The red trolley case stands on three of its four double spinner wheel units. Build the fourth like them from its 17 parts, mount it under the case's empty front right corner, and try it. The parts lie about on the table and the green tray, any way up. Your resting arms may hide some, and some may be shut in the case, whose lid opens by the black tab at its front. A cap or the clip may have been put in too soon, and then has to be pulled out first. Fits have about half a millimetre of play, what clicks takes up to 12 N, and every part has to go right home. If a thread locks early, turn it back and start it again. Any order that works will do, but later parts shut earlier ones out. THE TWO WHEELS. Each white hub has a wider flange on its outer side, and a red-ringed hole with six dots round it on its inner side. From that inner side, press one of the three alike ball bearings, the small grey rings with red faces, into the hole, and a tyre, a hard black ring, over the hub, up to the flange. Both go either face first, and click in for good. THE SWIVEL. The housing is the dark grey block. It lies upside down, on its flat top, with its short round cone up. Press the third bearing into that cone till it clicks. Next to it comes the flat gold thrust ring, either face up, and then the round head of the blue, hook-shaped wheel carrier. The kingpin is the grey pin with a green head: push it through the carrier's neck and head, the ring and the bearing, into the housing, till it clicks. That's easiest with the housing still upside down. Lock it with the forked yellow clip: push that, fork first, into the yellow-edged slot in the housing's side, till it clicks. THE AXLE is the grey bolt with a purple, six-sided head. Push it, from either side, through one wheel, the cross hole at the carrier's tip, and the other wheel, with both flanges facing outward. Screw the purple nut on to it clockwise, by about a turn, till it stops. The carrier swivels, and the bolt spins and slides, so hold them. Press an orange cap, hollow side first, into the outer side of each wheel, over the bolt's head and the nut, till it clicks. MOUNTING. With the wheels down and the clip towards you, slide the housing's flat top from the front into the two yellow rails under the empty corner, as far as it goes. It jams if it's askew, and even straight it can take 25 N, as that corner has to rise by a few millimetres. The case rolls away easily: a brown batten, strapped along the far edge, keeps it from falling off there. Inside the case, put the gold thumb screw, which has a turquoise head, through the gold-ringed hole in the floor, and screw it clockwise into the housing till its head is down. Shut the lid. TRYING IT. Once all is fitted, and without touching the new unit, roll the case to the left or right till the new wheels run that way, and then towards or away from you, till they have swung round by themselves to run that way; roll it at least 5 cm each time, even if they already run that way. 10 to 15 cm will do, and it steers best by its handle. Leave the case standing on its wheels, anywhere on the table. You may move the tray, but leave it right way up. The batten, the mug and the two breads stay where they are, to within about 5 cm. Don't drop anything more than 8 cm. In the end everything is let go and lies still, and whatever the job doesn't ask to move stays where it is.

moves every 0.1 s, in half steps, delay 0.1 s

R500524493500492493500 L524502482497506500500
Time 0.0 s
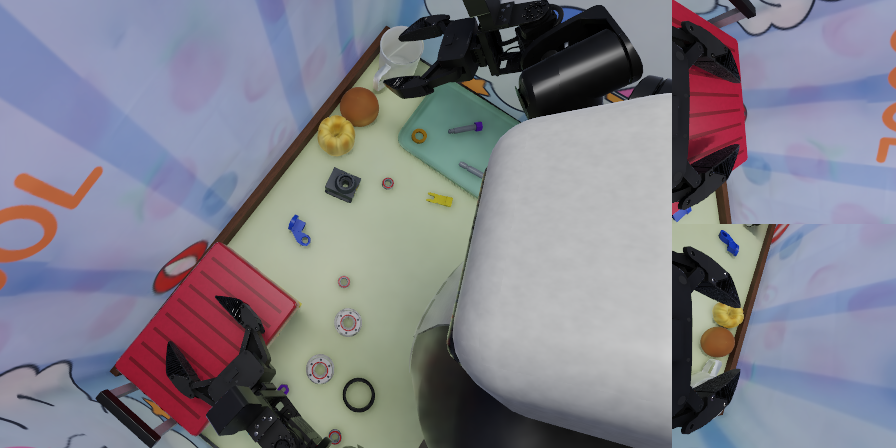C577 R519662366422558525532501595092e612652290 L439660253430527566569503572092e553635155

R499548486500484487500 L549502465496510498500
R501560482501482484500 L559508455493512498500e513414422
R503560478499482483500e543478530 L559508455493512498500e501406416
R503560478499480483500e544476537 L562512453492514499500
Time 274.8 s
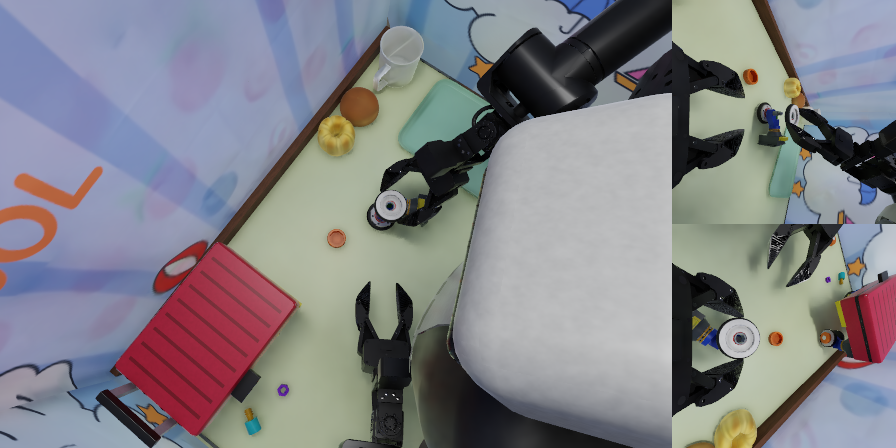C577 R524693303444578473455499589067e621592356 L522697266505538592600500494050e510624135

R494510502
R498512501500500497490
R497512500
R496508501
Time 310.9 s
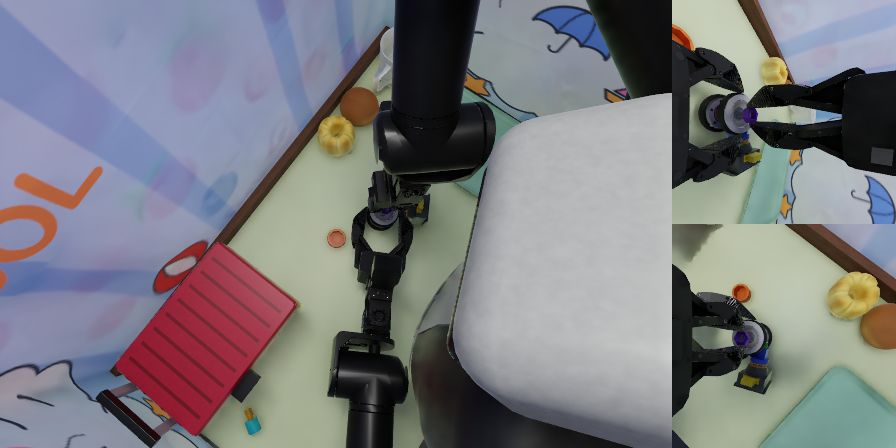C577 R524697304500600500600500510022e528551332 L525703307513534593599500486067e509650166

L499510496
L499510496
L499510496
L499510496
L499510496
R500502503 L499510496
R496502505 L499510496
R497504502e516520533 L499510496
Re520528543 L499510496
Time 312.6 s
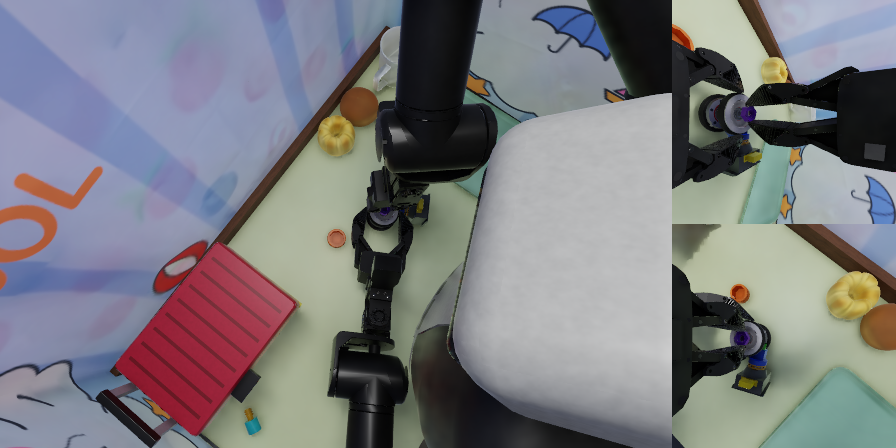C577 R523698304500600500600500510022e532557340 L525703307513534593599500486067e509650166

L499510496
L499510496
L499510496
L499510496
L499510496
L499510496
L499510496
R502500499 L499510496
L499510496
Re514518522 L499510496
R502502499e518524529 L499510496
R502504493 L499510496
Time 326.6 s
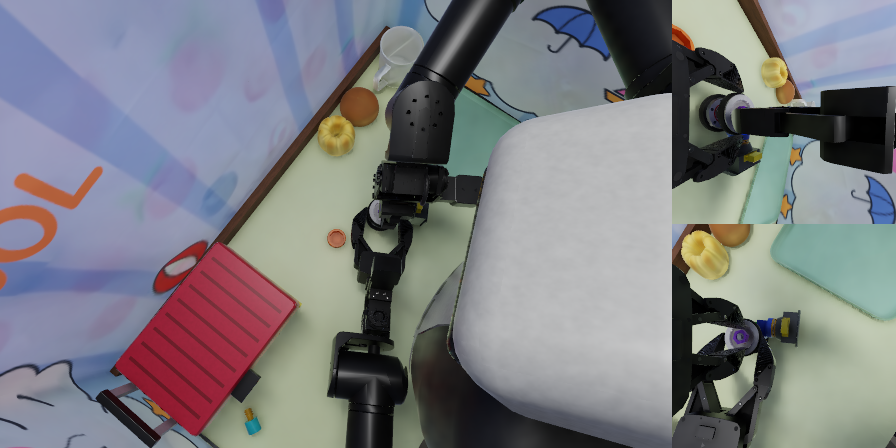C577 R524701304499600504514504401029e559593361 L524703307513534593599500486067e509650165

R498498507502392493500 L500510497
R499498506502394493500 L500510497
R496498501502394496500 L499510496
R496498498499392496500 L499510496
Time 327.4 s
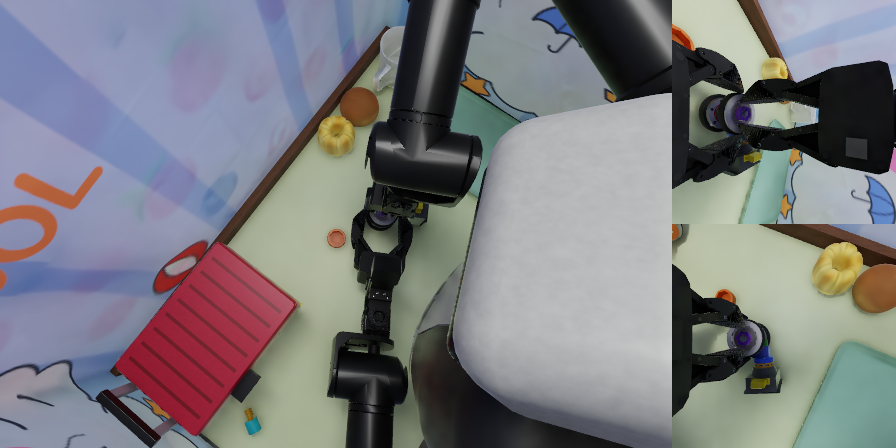C577 R523701303500600504600500493029e539579352 L524703307513534593599500486067e509650165

R504496509503478500500 L500510497
R504498505 L500510497
L499510496
L499510496
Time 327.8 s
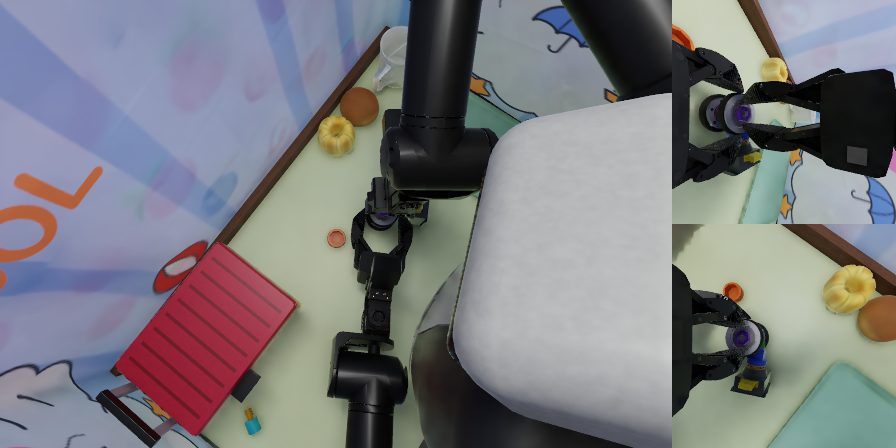C577 R524701304500600505600500503029e536575350 L524703307513534593599500486067e509650165

L500510497
L500510497
L500510497
L500510497
L499510496
L499510496
L500510497
L500510497
R500504500 L499510496
R500506500 L499510496
R500504500501544502500 L500510497
R499502498500586503500 L500510497
R500504487494560502490 L499510496
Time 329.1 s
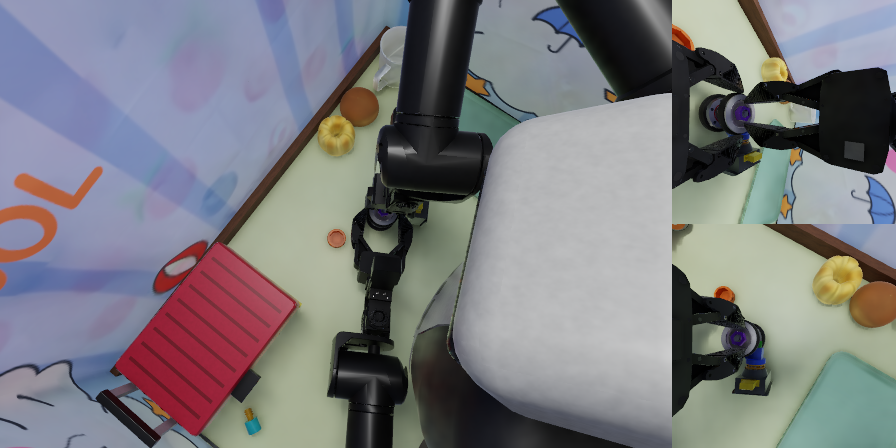C577 R524701306500600507596502474029e539580352 L524703307513534593599500486067e509650165

R497504487496518501490 L499510496
R499500496500500500492e495498496 L499510496
L499510496
L499510496
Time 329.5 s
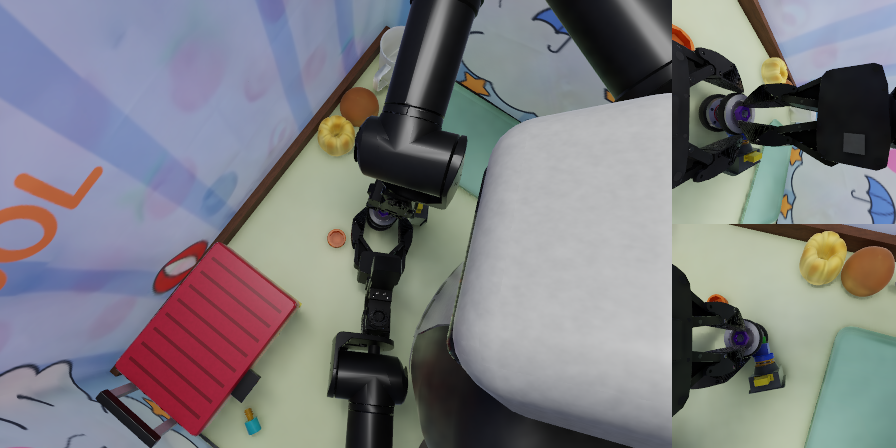C577 R523701305500600505594502466022e543587354 L524703307513534593599500486067e509650165

L499510496
R499500498500540503500 L499510496
R499500498499580506500 L499510496
R499502498498596504500 L499510496
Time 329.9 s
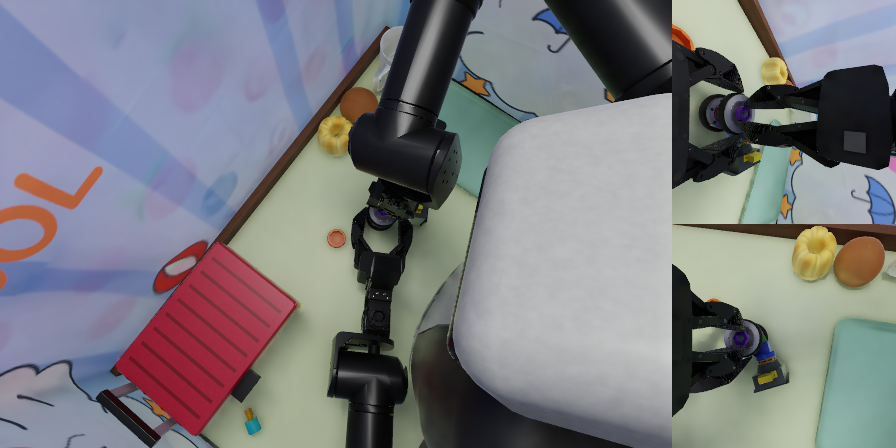C577 R524701305499600506581504442022e546590356 L524703307513534593599500486067e509650165

R497502500498596504500e544508522 L499510496
R498502501498596504500e550504522 L499510496
R500502503501594504500 L502510496
R500502503501594504500 L502510496
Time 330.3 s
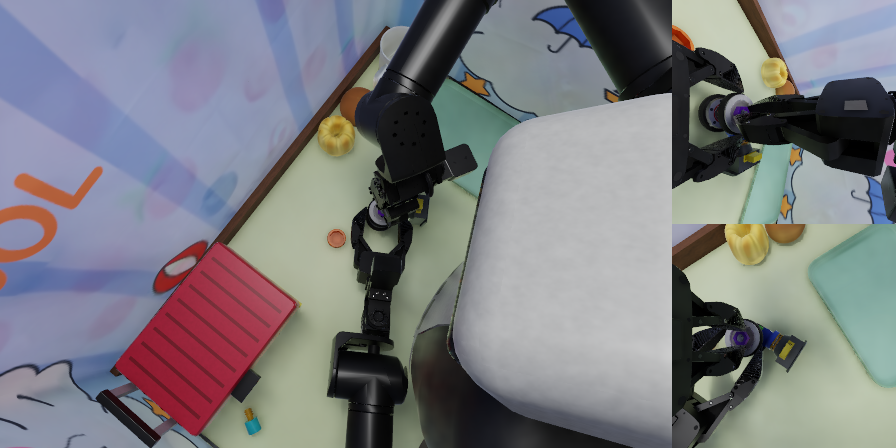C577 R524701304500600505533505406022e555594360 L524703307513534593599500487067e509650165

R501500502499594506500 L502510496
R500500503499594506500 L502510496
R500500503501594504500 L502510496
R501500502501554502508 L502510496
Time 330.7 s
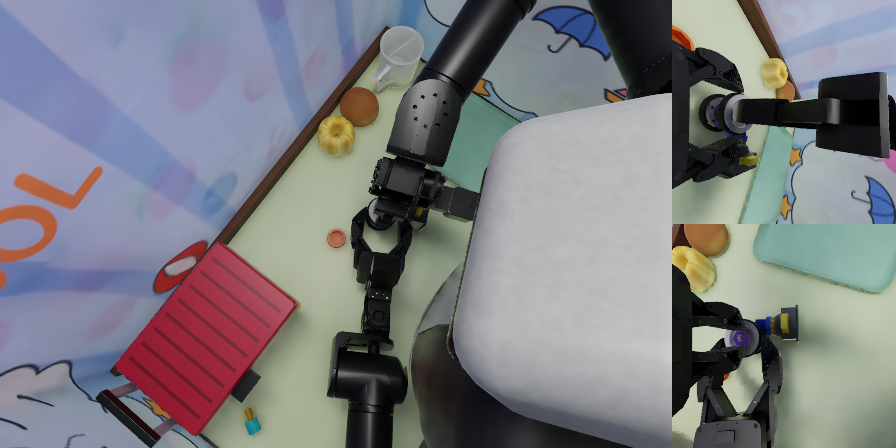C577 R523701304500600505456504410022e569600363 L524703307512534593599500487067e509650166

R501500502500514500508e506498501 L504510495
R500500503500500500506 L504510495
L504510495
L504510495
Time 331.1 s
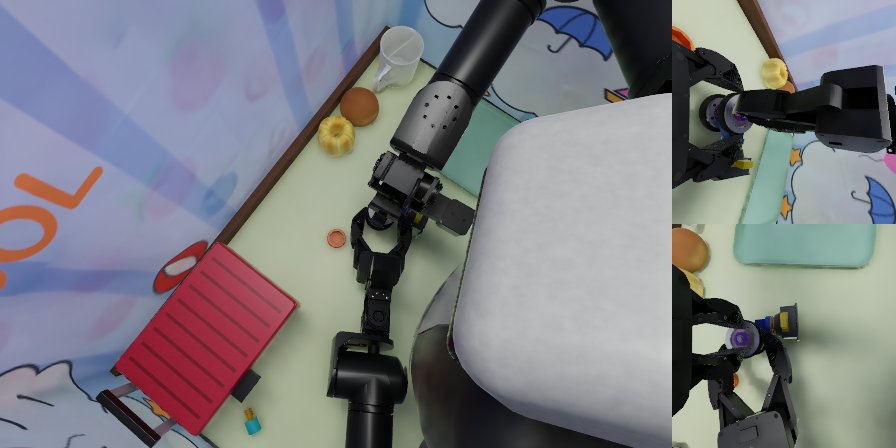C577 R523701305500600505451504413028e572601363 L524703307512534593599500487067e509650166

L504510495
L504510495
R502496499 L504510495
R502494499 L504510495
R500496500500542503500 L504510495
R498498501501584504500 L504510495
R510502493498596504500 L504510495
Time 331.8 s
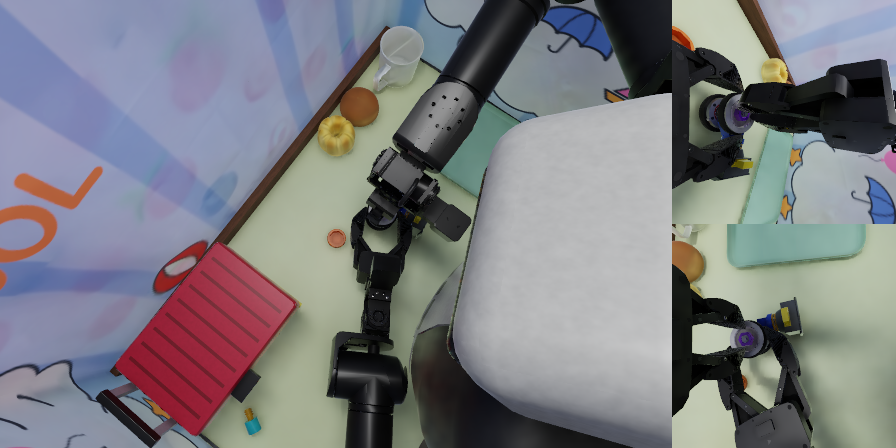C577 R522701306499600506427504432029e574604362 L524703307512534593599500487067e509650166

R510502487496594505500 L504510495
R509502488497554502500 L504510495
R507500487496512498500 L504510495
L504510495
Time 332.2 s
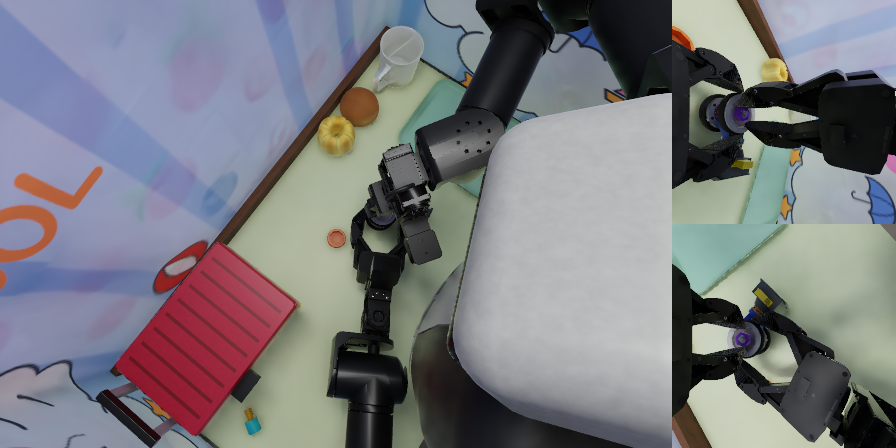C577 R524701304500600505406501467029e577612360 L524703307512534593599500487067e509650166

L504510495
L504510495
L504510495
L504510495
L504510495
L504510495
L504510495
L504510495
L504510495
L504510495
R499502498 L503506498
R498502497 L503504500
R498502497501514502500 L503500500
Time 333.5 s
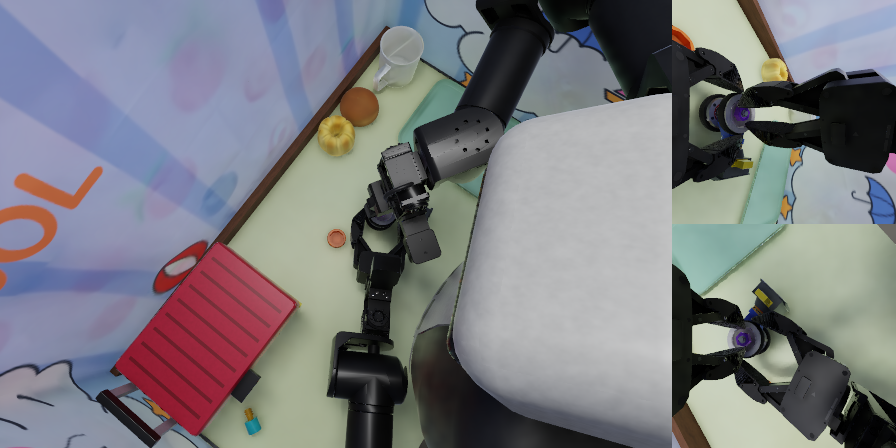C577 R523701304500600505406502467029e576612360 L524703307512534593599500487067e509650166

R499504498500528503500 L502498503500500500490
R503504490498532501500 L502498503502500499514
R501504492498532501500 L503498500502500499510
R500502490498516501500 L500484480500500500508
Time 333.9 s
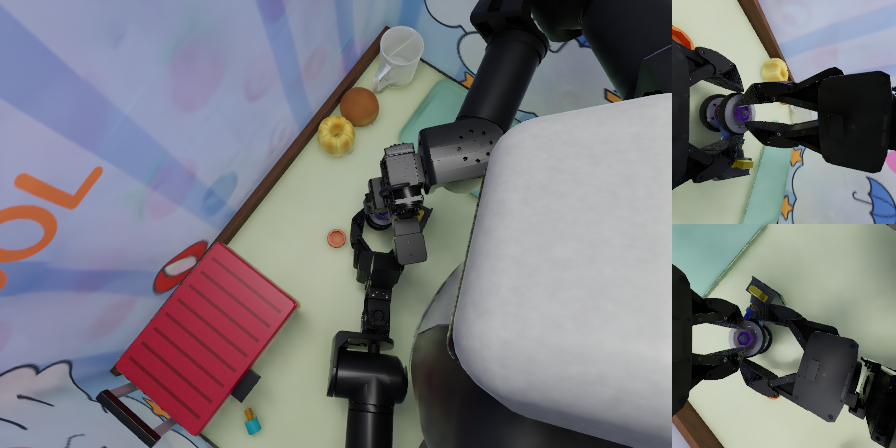C577 R523701305500600506401500489029e575615358 L524705306512535593599500487074e509649164

R502502493 L497464460
L486466445504496499500
R502500496 L480478437504492499500
L480488435502492499500
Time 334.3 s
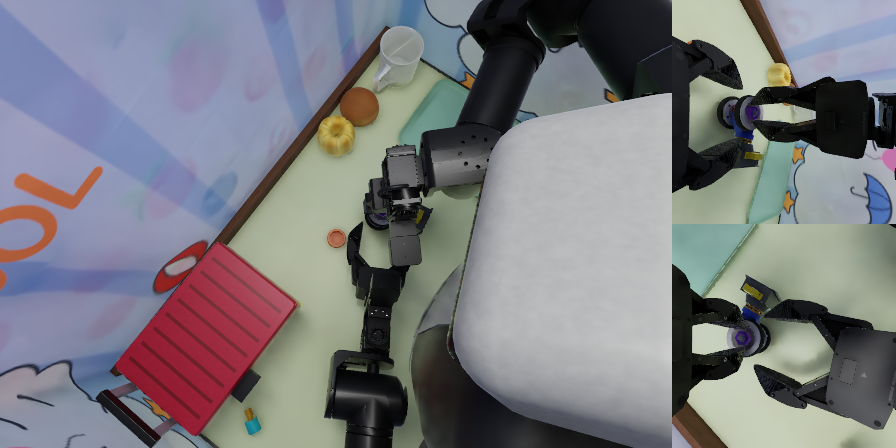C577 R523701305500600505400500491029e575617358 L522702295510536593599500489076e508644156

L475490438500486500500
L465492441501482502500
L470492448502482499500
L479492466502488499500
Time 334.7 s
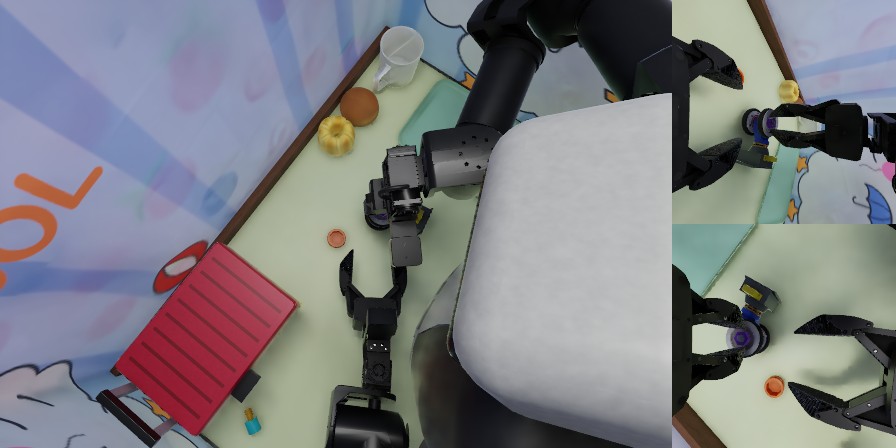C577 R523701304500600505400500491029e575617357 L516703282500537593600500500076e507638147

L485490477502490499500
L480488477503490500500
L483488478503490500500
L485490484503492500500e512488486
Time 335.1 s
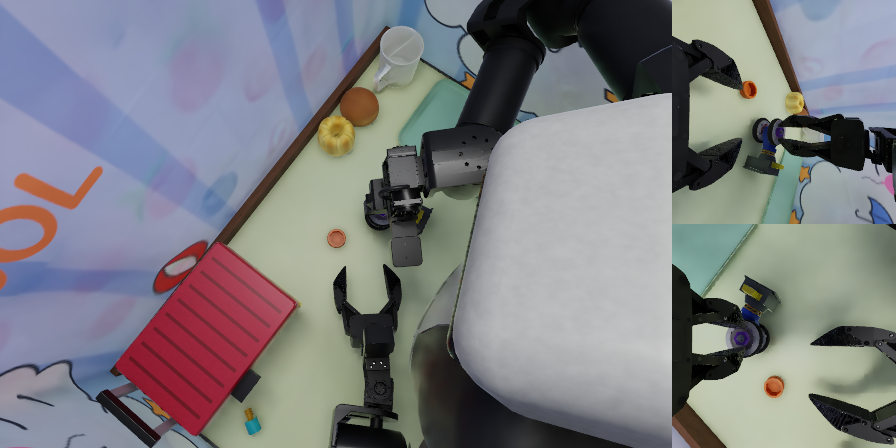C577 R523701304500600505400500491029e575617357 L513704276494538592600501507076e508634143

L489490489503494498500
L490488493504494499500
L491488494
L492488496503496500500
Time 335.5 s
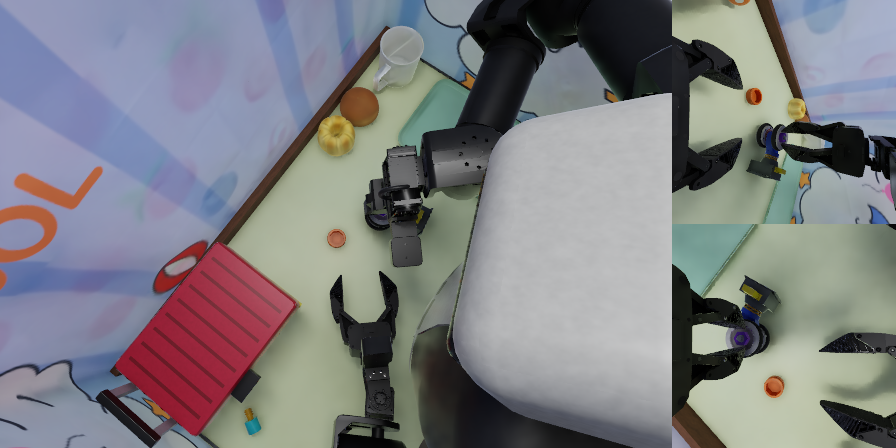C577 R523701304500600505400500491029e575617357 L511704273491538592600500510076e509632141

L490488497
L493486498503496500500
L492488499
L495486504
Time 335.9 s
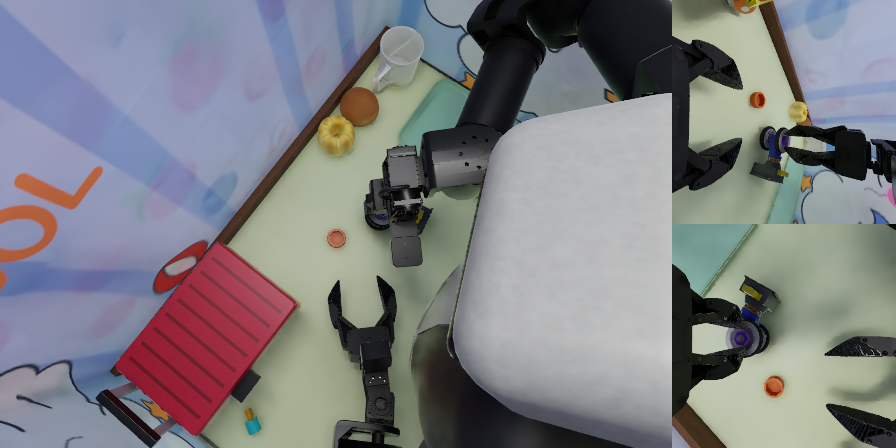C577 R523701304500600505400500491029e575617357 L510704270489539591599501512076e508631140

L495486506
L498486507
L499486508
L499486508
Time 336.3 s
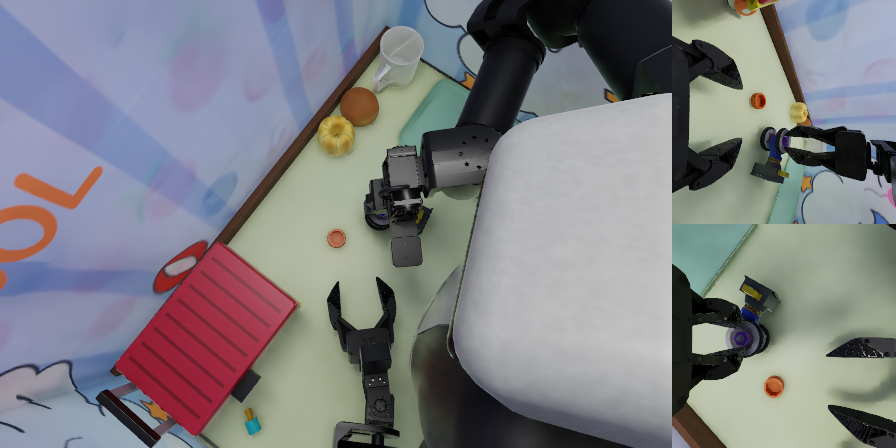C577 R523701304500600505400500491029e575617357 L510704270489539592599501512076e508631140

L498488507
L498492504
L500496503
hold
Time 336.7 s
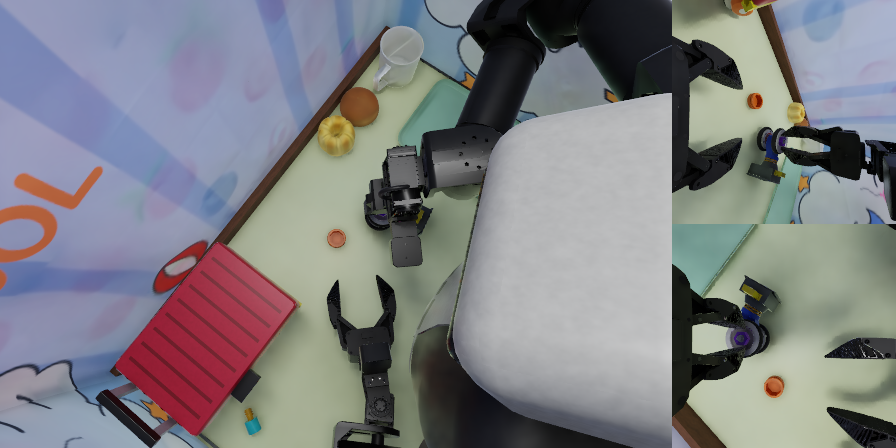C577 R523701304500600505400500491029e575617357 L509703271489538592599500512076e508631140

R500500500500500500480
R500500500500500500480
R500500500500500500484
R500500500500500500488
